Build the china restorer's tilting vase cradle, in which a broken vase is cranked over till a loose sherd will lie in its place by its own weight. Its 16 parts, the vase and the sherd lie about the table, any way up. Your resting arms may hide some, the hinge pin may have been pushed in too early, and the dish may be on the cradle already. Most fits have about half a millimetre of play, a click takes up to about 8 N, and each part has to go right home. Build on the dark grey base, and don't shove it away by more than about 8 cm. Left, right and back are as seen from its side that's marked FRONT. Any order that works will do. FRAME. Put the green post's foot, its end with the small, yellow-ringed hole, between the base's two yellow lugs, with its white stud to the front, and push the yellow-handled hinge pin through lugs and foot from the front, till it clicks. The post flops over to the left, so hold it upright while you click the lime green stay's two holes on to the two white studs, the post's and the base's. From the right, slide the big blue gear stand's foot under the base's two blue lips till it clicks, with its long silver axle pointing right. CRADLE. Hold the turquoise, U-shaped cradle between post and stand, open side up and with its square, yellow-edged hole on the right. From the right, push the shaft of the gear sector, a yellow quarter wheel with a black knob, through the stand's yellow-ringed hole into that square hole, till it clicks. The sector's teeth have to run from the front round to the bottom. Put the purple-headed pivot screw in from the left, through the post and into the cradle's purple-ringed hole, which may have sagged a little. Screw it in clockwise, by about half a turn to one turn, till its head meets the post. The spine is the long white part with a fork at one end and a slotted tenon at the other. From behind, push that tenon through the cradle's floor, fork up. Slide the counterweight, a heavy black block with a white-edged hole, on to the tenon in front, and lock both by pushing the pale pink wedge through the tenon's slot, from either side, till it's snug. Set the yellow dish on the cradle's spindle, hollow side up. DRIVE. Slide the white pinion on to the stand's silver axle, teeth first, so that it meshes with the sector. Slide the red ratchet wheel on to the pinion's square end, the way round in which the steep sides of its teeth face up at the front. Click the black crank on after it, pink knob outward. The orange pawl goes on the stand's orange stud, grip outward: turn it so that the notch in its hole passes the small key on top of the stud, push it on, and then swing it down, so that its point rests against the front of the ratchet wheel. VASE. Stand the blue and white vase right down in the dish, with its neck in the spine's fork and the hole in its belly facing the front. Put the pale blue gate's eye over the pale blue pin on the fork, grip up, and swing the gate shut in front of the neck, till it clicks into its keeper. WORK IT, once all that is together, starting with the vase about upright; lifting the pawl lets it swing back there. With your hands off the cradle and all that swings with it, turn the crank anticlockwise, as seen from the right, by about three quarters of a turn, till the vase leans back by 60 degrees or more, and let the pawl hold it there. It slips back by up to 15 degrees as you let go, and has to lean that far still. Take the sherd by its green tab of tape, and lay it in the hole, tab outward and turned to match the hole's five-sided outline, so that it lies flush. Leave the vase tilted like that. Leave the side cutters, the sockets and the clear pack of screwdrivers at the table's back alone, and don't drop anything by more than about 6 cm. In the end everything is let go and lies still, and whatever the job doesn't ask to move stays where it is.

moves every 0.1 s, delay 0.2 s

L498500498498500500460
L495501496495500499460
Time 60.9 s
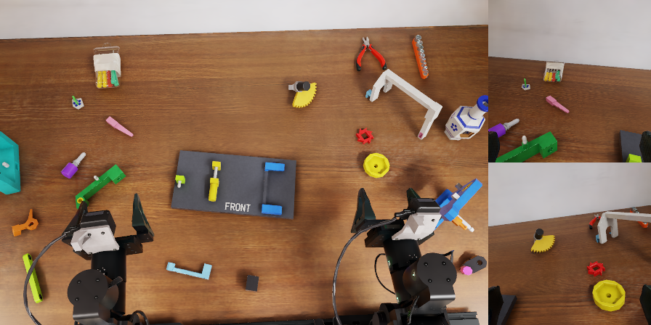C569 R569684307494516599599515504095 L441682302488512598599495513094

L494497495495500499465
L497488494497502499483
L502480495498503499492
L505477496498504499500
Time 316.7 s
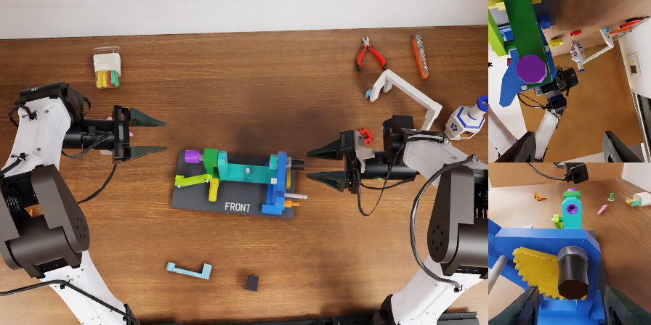C569 R535695323402517507507505600045 L464685334593534513495478597046

L501517498490498497500
L501517498491499498500
L501518498492499498500
L501516497493500498500
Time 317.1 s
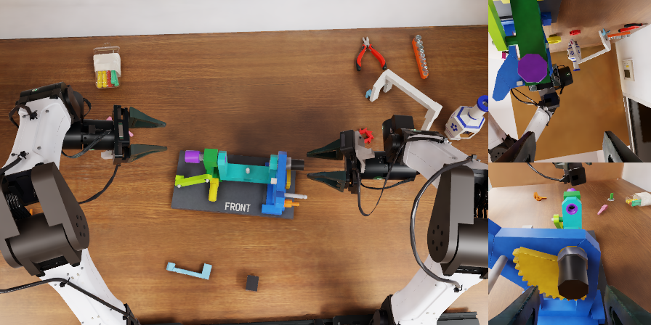C569 R535695323402517507507505600045 L464685335594532513491485598046

L501511498495500499500
L501505499
hold
hold
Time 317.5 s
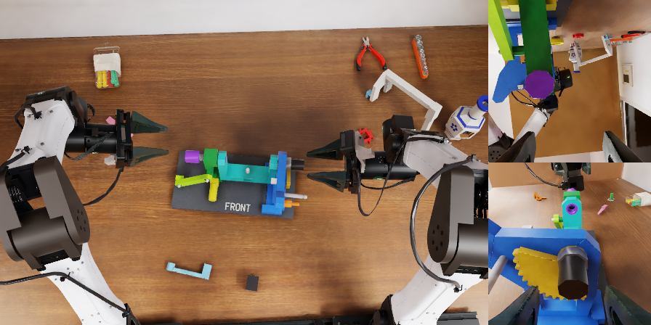C569 R535695323402517507507505600045 L464689334594532512491491599046

hold
hold
L500502500493498498500
L499506500486495496500
L498509501479493494500
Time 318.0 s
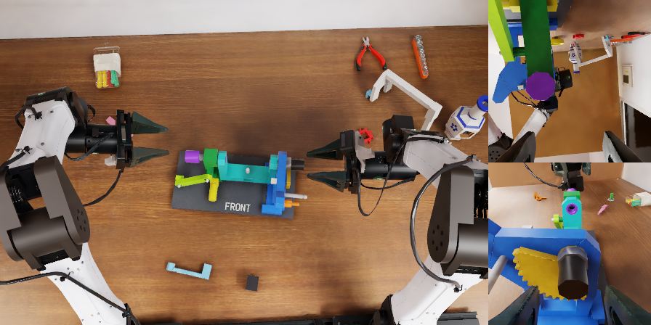C569 R535695323402517507507505600045 L464690334594532512490492599046

L498511501475491493500
L497512501474490492500
L497511501473490492500
L497511501473491492500
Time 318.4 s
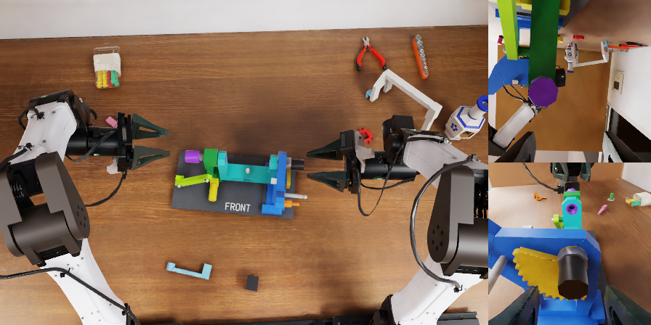C569 R535695323402517507507505600045 L464692334595529512484511598046

L498511501473491492500
L499510500473491492500
L500509499473491491500
L502508499473492491500
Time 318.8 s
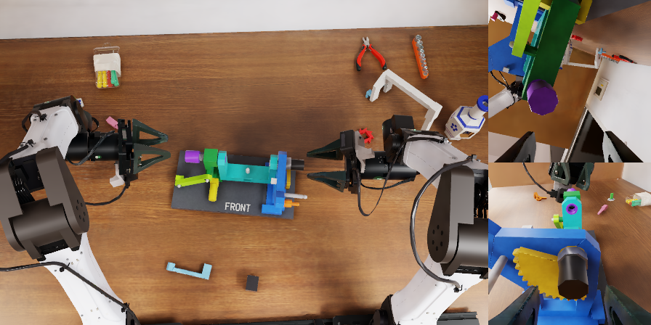C569 R535695323402517507507505600045 L464696334596525513478537590046

L505508499473493491500
L509505497473495492500
L511502496475496492500
L509500497481497494500
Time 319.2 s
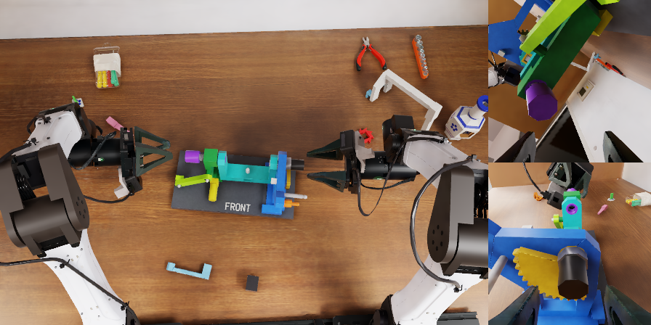C569 R535695323402517507507505600045 L465698333597521514475561576046

L510499497486498495500
L510498497489499496500
L511496497491500497500
L511494497492500497500
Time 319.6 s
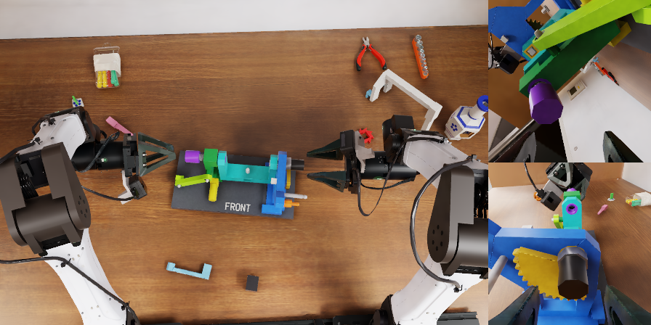C569 R535695323402517507507505600045 L467699332597518514477575563046

L511493496493500498500
L508493498495500498500
L506491499
L504489500
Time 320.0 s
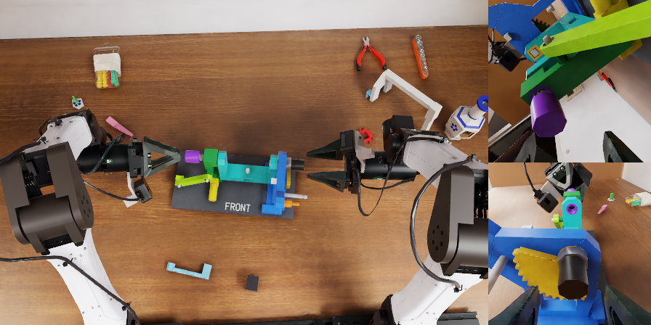C569 R535695323402517507507505600045 L469700330598517513479581555046

L503490500
L503490500
L503490500
L503491500
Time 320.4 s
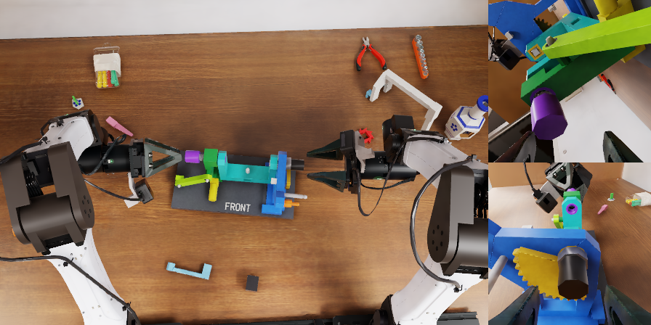C569 R535695323402517507507505600045 L470700330598516513479582554046

L502492500
L501494501
L500497500
hold
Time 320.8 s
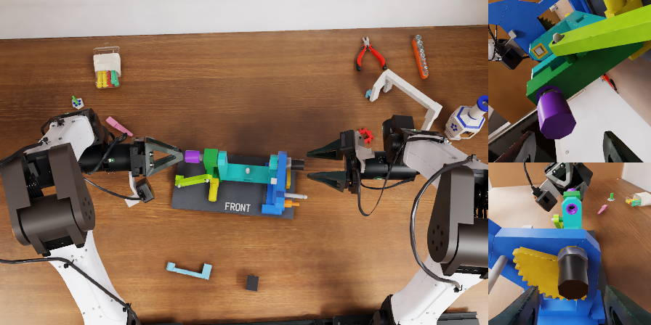C569 R535695323402517507507505600045 L470698330598516513480581554046

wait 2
L502500500
L505500499501502500500
L508500498
L509501498501503501500
L508501498501503501500
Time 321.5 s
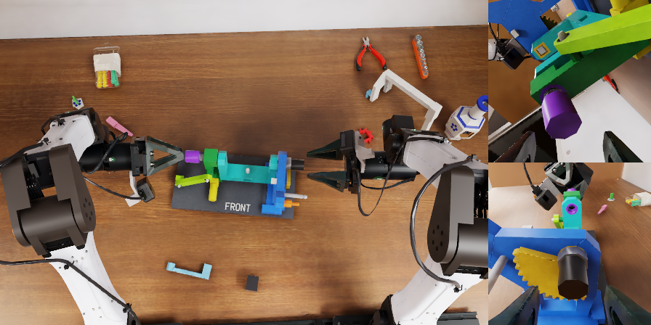C569 R535695323402517507507505600045 L471697330598516512480582554046

L507501497
L507502498501503500500
L507502497501503500500
L505503498
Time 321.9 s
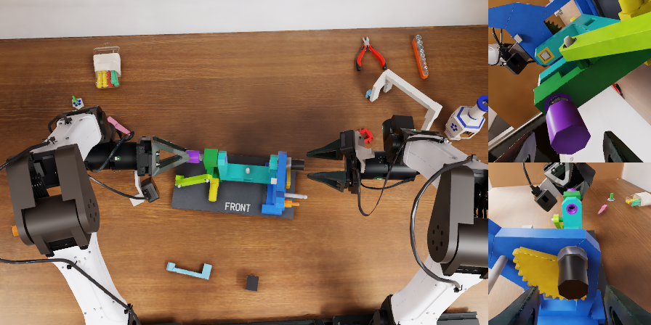C569 R535695323402517507507505600045 L474697329598516509482582555046

L502504501
L500504501
L500504501
L500504501
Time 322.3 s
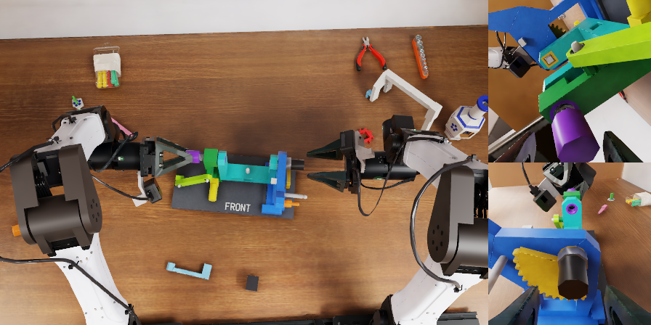C569 R535695323402517507507505600045 L476696329599516507483582555046

L500504501
L500503501
L500503501
L500503501
L500503501
L500503501
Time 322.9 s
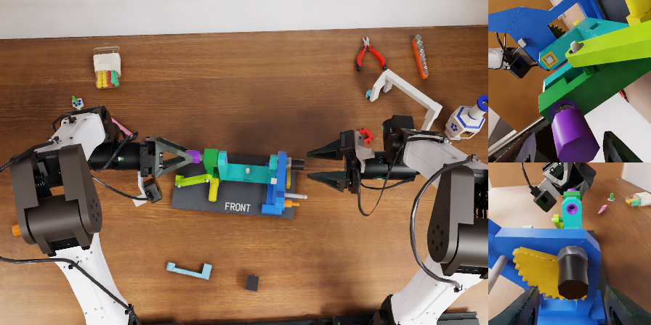C569 R535695323402517507507505600045 L476696329599516507483581556046

L500503501
L500503501
L500503501499500500495
L500502501499500500495
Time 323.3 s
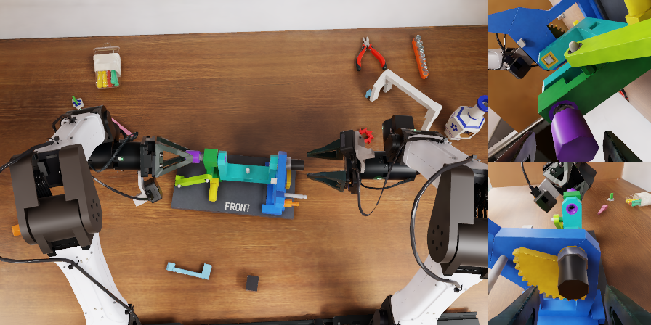C569 R535695323402517507507505600045 L476696329598516507483581557046

L499502501499500500494
L499500501499500501494
L499500500499500501494
L500499500499500501494
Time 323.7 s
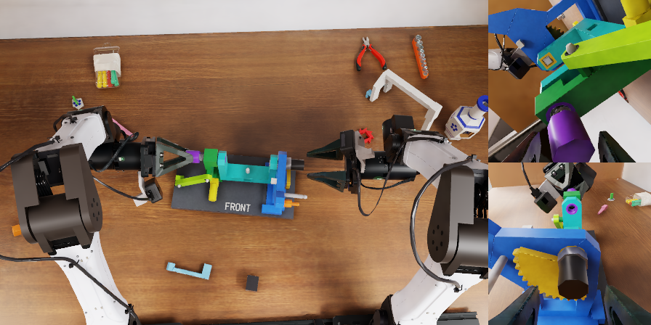C569 R535695323402517507507505600045 L476697329599516507483581556038

L500499500499500500494
L500499499500500500494
L500499499500500500494
L500499499500500500494
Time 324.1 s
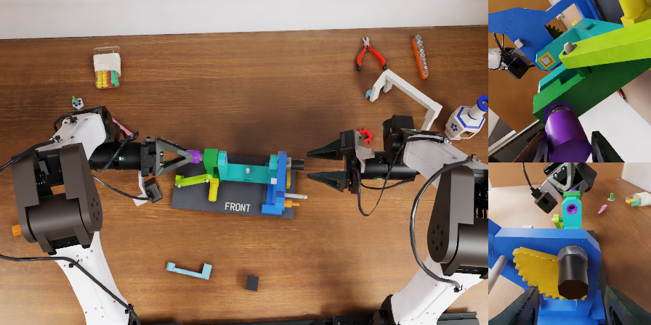C569 R535695323402517507507505600045 L476697329598516507483581556030

L500499499500500500495
L500499499500500500495
L502499499500500500507
L504500499
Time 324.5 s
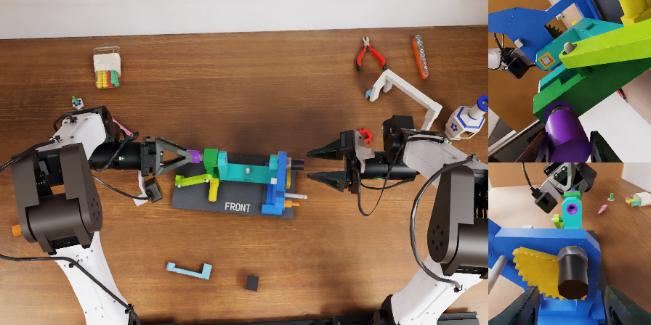C569 R535695323402517507507505600045 L476697329598516507483581556029

L504500499521504502500
L504500497543507503500
L504500496561511504500
L504501496571512505500
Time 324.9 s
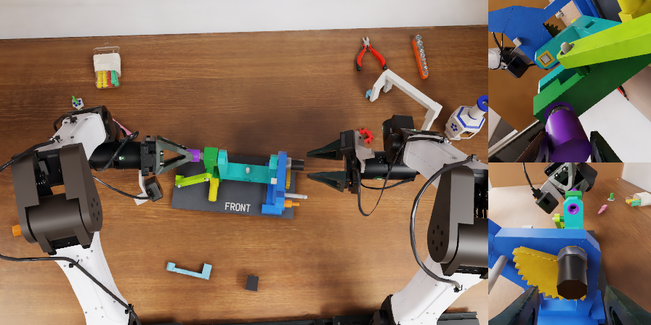C569 R535695323402517507507505600045 L476697330598515508483577562029

L503502496577513506500
L503502495579513506500
L503503495580513506500
L503502496581513506500
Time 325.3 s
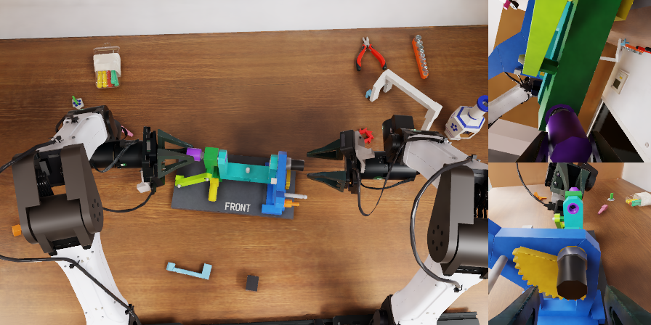C569 R535695323402517507507505600045 L477697330599515508489525596029

L503502496582514506500
L503501497583514506500
L503501497583513506500
L502501497582513506507
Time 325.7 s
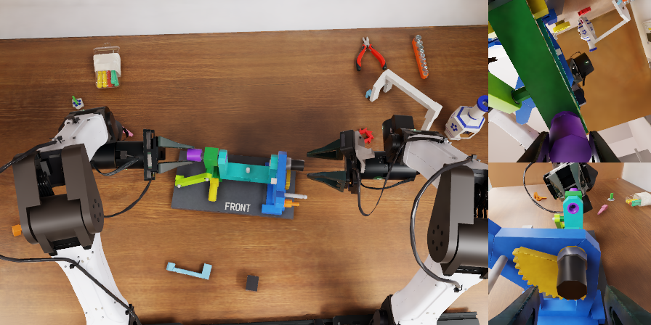C569 R535695323402517507507505600045 L477698330599515507501452588027

L502499496580513505500
L502499495581513506500
L502501495583514507500
L501502495584514507500
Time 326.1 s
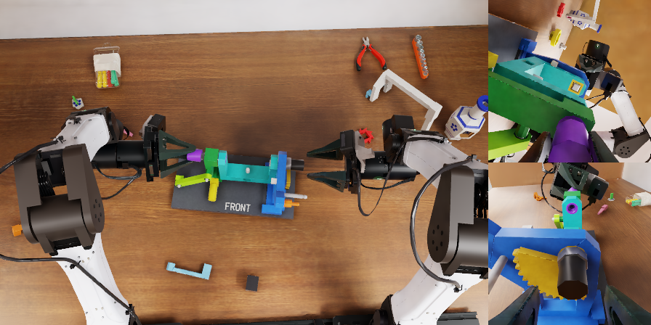C569 R535695323402517507507505600045 L477697331599514507511406532026

L501503494585514508500
L502504495586514509500
L502505495585514509500
L502506494586514510500
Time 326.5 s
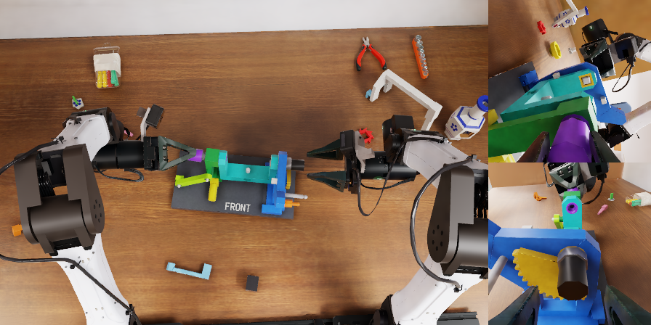C569 R535695323402517507507505600045 L478696331599512508514410459027

L502506495565512509500
L502507495543509507500
L502508496525506506500
L502507496516505505500
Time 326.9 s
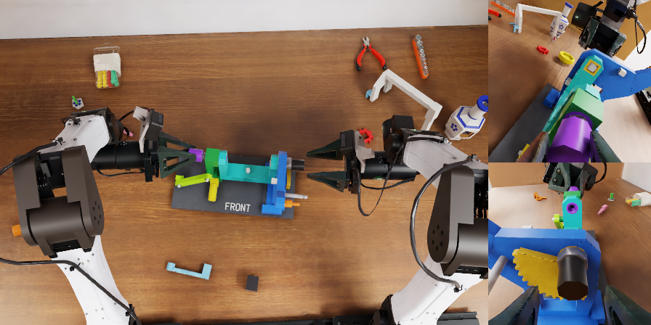C569 R535695323402517507507505600045 L478695331599513508513455411028

L502507496511504505500
L502508497509504505500
L502508496508503504500
L502508497507503504500
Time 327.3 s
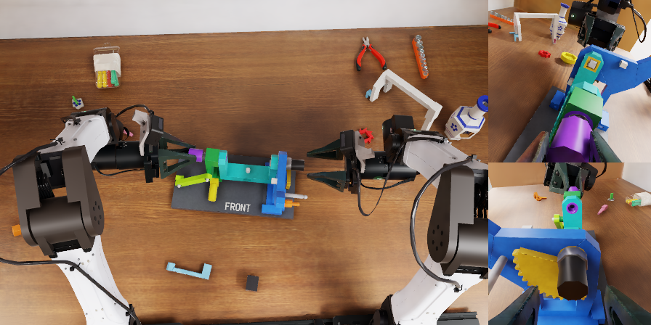C569 R535695323402517507507505600045 L478695331599513508512466407028

L502508496507503504500
L502508496507503504500
L502508496507503504500
L502507497507503504500
L502507497507503504500
L501504498504502503500
L500501500501500501500
L500501500502500501516
L500501499502501501516
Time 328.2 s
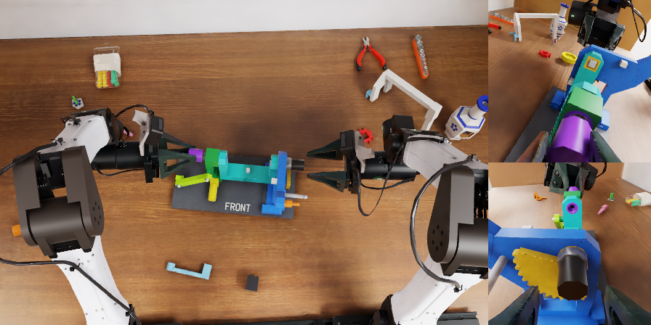C569 R535695323402517507507505600045 L478695331599513508512466407028

L500500498501501501509
hold
L500501500503500501500
L500500501503500500500
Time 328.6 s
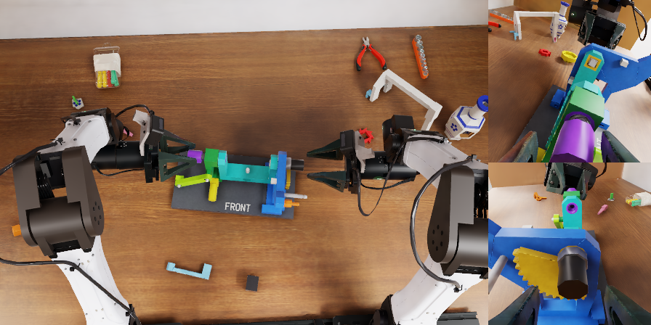C569 R535695323402517507507505600045 L478695331599514508512466407043

L500500499480497498500
L500499499458494497500
L500499499439492495500
L500499499429491495500
